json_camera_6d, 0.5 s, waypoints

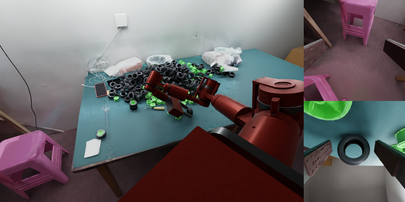R 217 65 797, 77 42 48, -10 -66 74, 68. L -633 523 519, -52 12 85, 73 -46 51, 94. Base. Head -42 42. Camera 611, 0 -74 -67
{"right": {"position": [0.217, 0.065, 0.797], "rotation": [-0.633, 0.620, 0.465, -0.105, -0.663, 0.741], "gripper": 0.068}, "left": {"position": [-0.633, 0.523, 0.519], "rotation": [-0.445, -0.882, -0.152, 0.730, -0.456, 0.509], "gripper": 0.094}, "base": [0.000, 0.000, 0.000], "head": [-0.733, 0.734]}

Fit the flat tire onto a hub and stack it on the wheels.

{"right": {"position": [0.218, 0.065, 0.797], "rotation": [-0.633, 0.619, 0.465, -0.103, -0.663, 0.742], "gripper": 0.000}, "left": {"position": [-0.634, 0.523, 0.519], "rotation": [-0.445, -0.882, -0.152, 0.730, -0.456, 0.509], "gripper": 0.094}, "base": [0.000, 0.000, 0.000], "head": [-0.732, 0.732]}
